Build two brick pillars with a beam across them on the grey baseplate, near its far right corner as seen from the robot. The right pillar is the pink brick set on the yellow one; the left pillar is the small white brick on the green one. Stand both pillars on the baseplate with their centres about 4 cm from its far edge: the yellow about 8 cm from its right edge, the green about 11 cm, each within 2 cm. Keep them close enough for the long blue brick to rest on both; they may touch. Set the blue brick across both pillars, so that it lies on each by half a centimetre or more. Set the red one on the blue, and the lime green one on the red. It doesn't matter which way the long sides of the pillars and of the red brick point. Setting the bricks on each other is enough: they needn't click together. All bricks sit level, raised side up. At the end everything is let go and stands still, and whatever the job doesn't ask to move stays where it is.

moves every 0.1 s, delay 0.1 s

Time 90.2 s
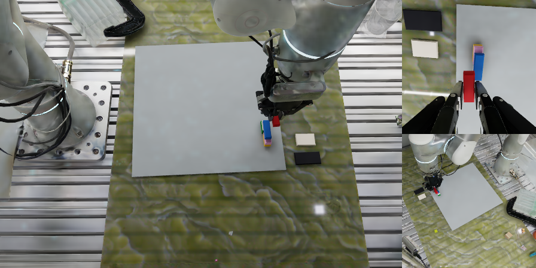C569 R545689334500600500600500509015e455520343

R492500490
R497500498
hold
hold
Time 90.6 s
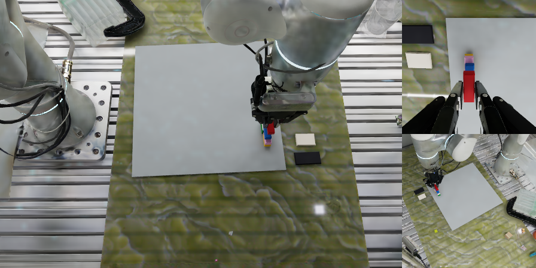C569 R542689330500600499600500505015e453519341

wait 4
R500505500
R500510500
R499512500
R498512500
R498509500
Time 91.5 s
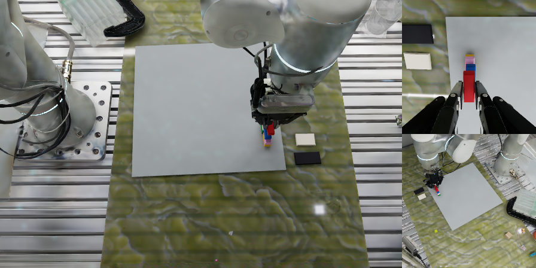C569 R543691330501600500600499505015e455520342

R498507500
R499505500
R499504500
R500503500500500500514
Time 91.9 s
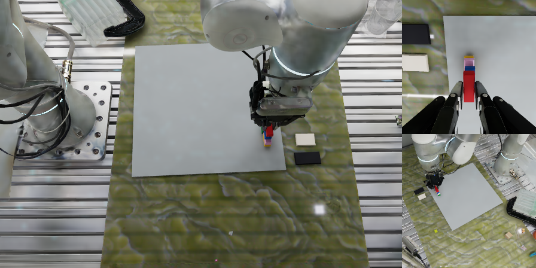C569 R542694330501600499600500505015e457521342

R500502500500500500512
R499502500501500500512
hold
hold
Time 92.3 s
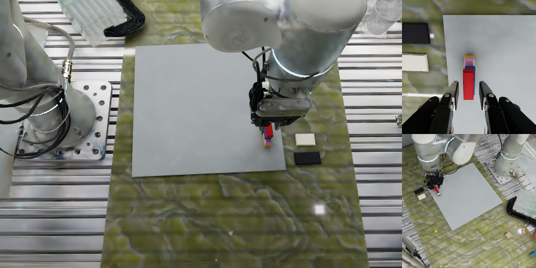C569 R542694330501600500600499505027e457521342

hold
hold
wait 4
R500497499500500500511
R500494500500500500511
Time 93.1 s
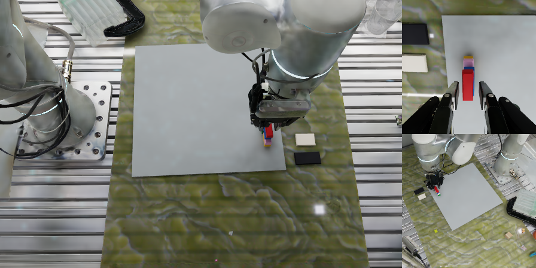C569 R542695330500600500600500505027e457521342

R500490500500500500511
R502487500
R503486500500503500500
R503485500500506499500
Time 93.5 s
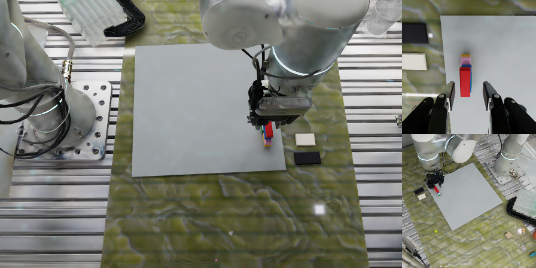C569 R541692330499600500600501504038e455520341

R504484500499506499500
R502485500500506500500
R502491500
R504494499
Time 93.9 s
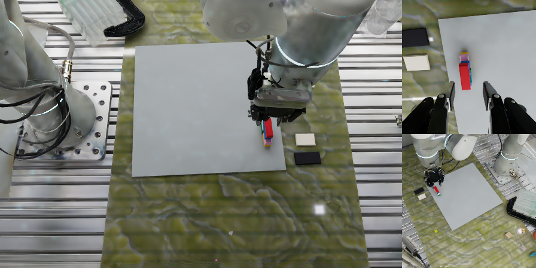C569 R541687330499600500600501496038e451518341

R502497499
hold
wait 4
R510501511e506503505
R534505541499499499500e523511516
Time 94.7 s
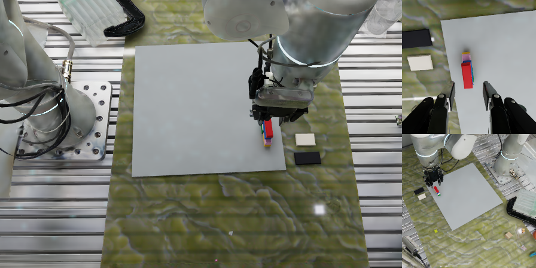C569 R542686330500600500600500495038e452519342

R559511581e541522532
R568518619500496500500e552533546
R563523638500496500500e551540553
R537516591500496499500e530527535
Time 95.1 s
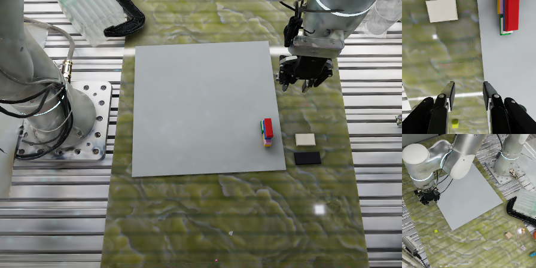C569 R562690360500600499600500492038e464526352

R523516579501495499500e522524530
R515514556e517520523
R510510538e511514516
R502504516
